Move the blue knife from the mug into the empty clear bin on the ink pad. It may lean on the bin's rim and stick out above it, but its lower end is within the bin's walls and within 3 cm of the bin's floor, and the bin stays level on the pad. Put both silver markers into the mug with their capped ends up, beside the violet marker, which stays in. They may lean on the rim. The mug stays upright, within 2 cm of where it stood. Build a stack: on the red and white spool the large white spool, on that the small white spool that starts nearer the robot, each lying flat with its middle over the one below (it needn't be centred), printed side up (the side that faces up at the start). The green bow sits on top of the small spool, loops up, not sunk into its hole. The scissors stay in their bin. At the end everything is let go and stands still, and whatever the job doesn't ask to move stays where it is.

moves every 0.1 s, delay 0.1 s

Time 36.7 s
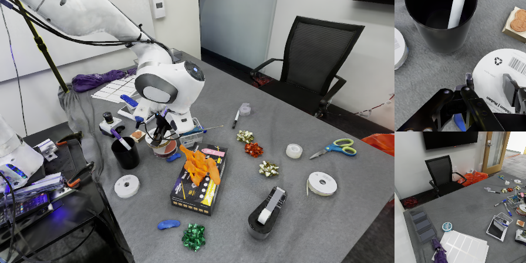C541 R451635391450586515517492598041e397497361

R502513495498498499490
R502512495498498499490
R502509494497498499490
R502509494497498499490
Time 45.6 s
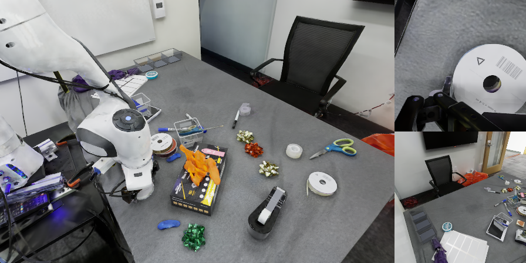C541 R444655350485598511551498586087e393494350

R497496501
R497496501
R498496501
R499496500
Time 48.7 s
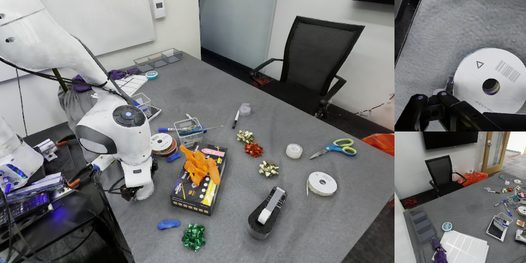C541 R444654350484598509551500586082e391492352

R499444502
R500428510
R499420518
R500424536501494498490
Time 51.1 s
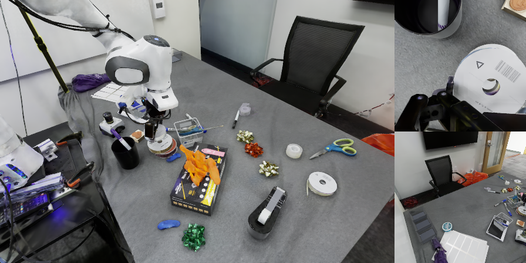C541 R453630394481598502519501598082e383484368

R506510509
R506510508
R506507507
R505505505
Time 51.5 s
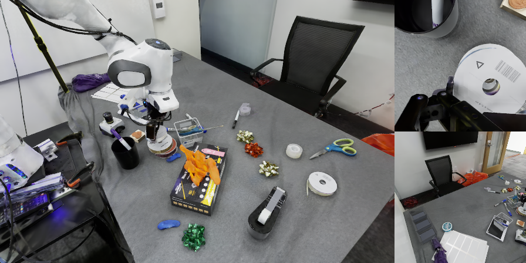C541 R453633395481598502519502598082e385486368

R505503504
R505502504
R505501504
R505501503
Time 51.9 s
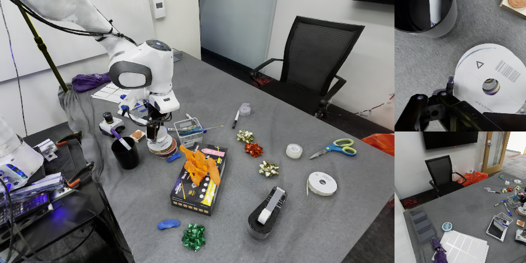C541 R453633396481598502519501598082e385486368

R503501503
R501501502
hold
hold
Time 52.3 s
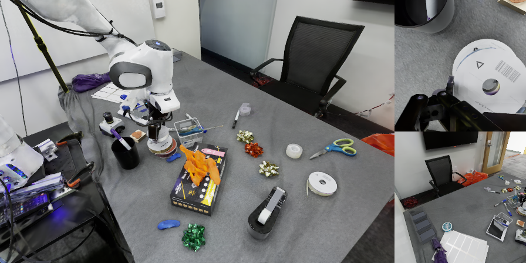C541 R455634396483598503519500598082e386486368

hold
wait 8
R500506500
R500511500
R500515501
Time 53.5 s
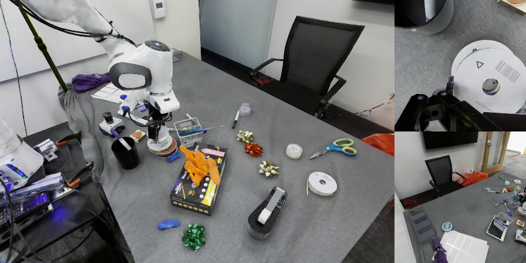C541 R454634397483599503519500598082e386487368

R500515500
R501515500
R502514500
R502513500
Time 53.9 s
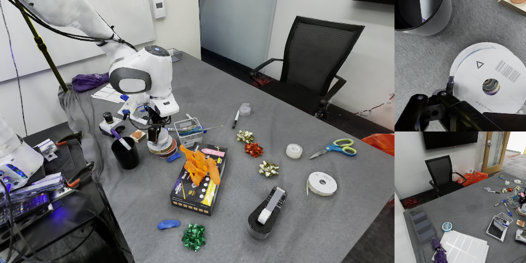C541 R454638397483598504519499598082e388488368

R503512499
R503512499
R504512499
R504509499
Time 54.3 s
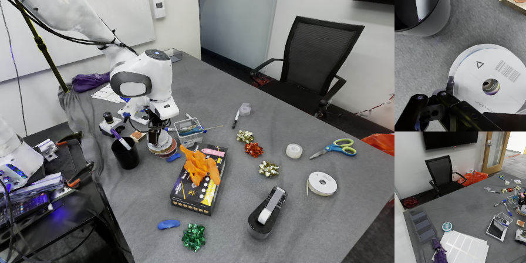C541 R453640397483598504518499598082e389489368

R505507498
R505505498
R505504498
R505503498499501500514
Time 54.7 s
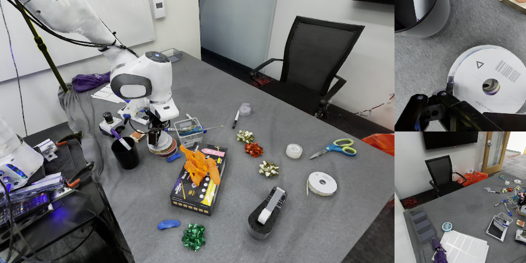C541 R453642398483598504519499598082e390490368

R505503498499501500506
R505503499499500500506
R504503500
R503502501
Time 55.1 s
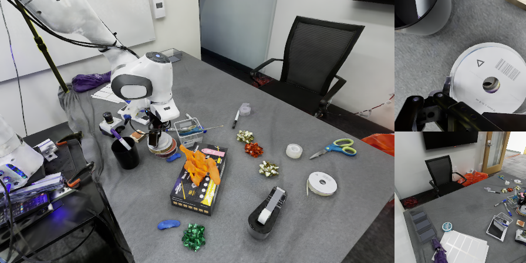C541 R454642397483599504519500598088e390490368

R501501501
hold
hold
hold
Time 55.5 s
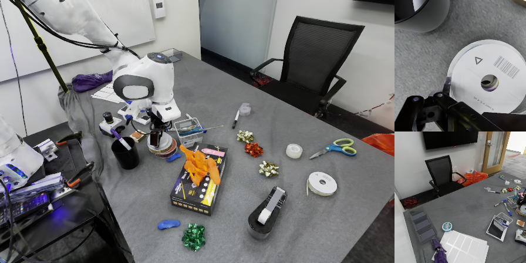C541 R455643397483599503519500598088e391491369

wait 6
R499494500
R499488500
R499482500
R498476500
R496471499500501501500
R495469499
R491470495501504501500
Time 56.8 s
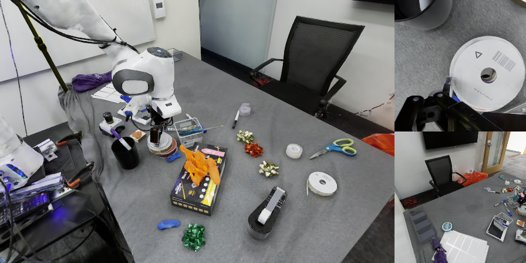C541 R456638396484599502519501598088e389489368

R487473491501505501500
R481476479501508500500
R478478468501510500500
R478481459500512500500
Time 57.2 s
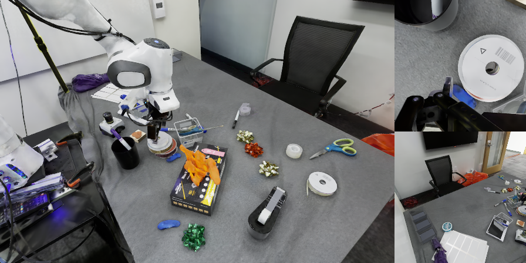C541 R455632393484599502523501597088e384485367

R481483454500514499500
R484486460500512499500
R488488460500513498500
R492490460500514498500
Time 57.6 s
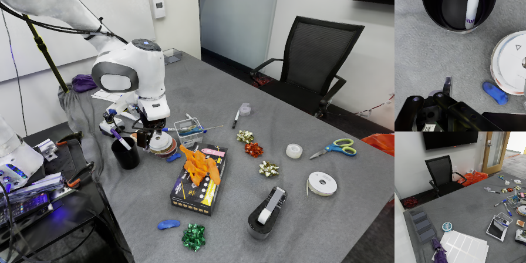C541 R452628379485599502534503594088e378481364

R495492465501514497500
R498493463501515497500
R502494462501516496500
R503495465500514496500
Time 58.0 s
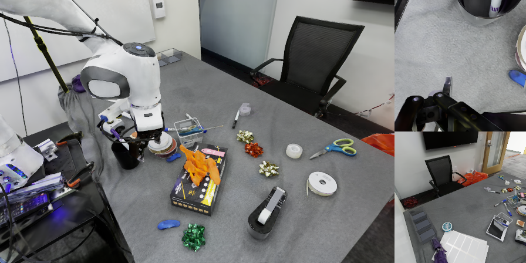C541 R452626366486599503546504589088e376480362

R506496464500515496500
R509496463500516496500
R511496467500515496500
R516497465500516496500
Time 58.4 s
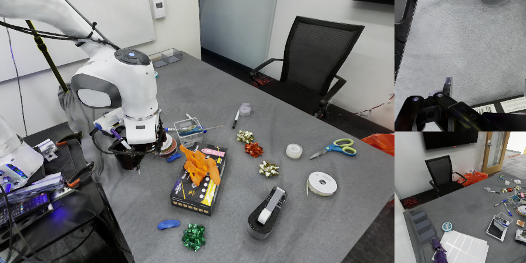C541 R454626354489599502559505581088e375480359

R520498464500516496500
R521501468500515496500
R524504466501515496500
R526506465501516496500
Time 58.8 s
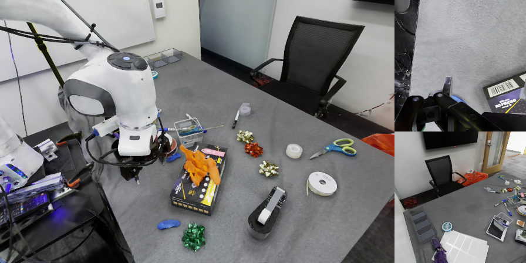C541 R458624342492600502570505571088e376481356

R526506468501515497500
R529507467500515497500
R532508467500516497500
R530508471501514497500
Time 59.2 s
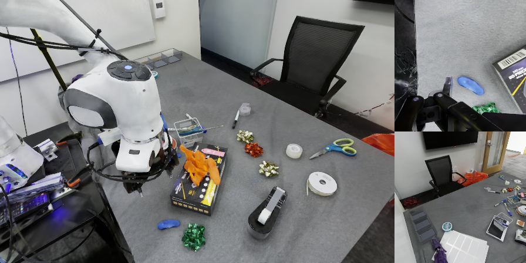C541 R464624331495600501580504560088e380483354

R533509471501514497500
R535510470501514498500
R533510473501513498500
R534512475502512499500
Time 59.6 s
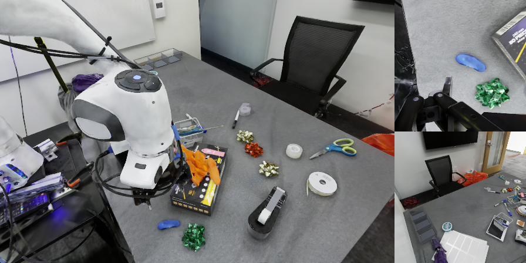C541 R473624322498600499587502549088e385487351

R532513479502511499500
R531513482502510500500
R526513485502508500500
R521514489503506500500
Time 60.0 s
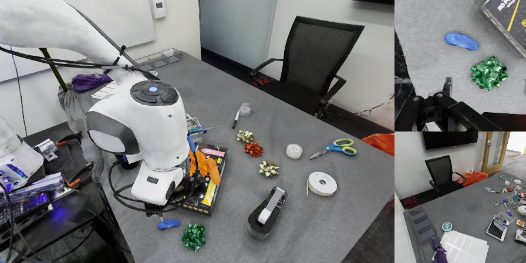C541 R482626315500600498592501540088e391492349

R516515491503505500500
R513514493503505500500e515516497
R510513494503504501500e513515498
R509512496503503501500
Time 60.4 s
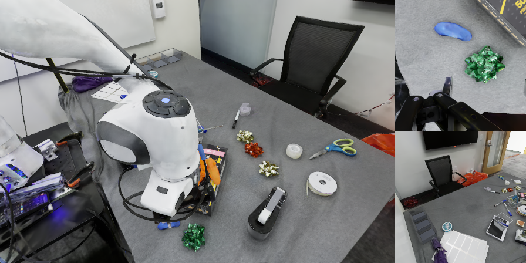C541 R486629311500600498593500536088e395497347

R509511498503503501500
R508511498503502500500
R507510498502502500500
R505509499502502500500
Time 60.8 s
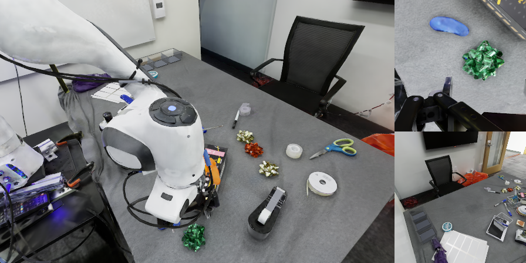C541 R488631309500600498594501534088e397499347

R504507501502502500500
R503506502503502500500
R503505503503502500500
R502504503
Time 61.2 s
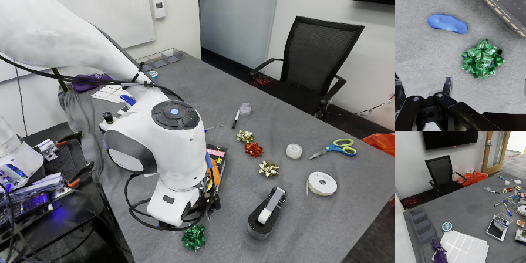C541 R489632309500600498594501534088e398500347

R502504503
R501504502
R501503501
hold
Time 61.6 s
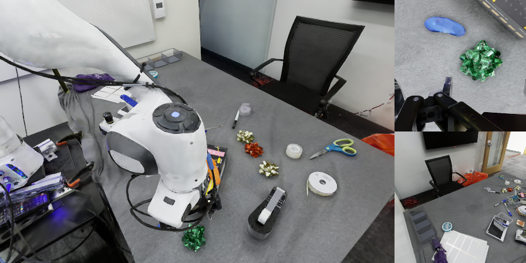C541 R489633309500600500595500532088e398501347

hold
hold
hold
hold
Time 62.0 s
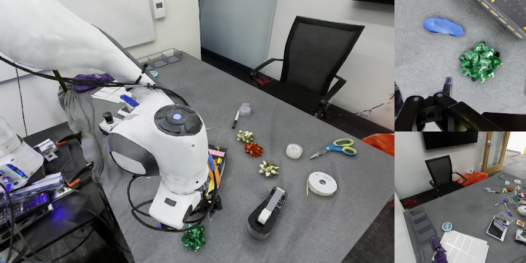C541 R490633309500600500595500532088e399501346

hold
hold
R499512500
R499525500
R500524500
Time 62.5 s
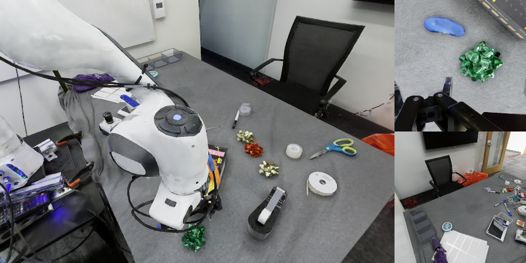C541 R489634309499600501595500532088e399502346

R503528499
R506527498
R507526498499500497500
R508524499499500497500
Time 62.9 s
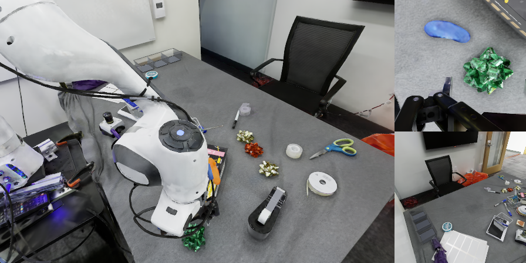C541 R487642310497600501595502532088e402506346

R508521499499500497500
R508517499499500497500
R508514500499500497500
R508512500499500497500
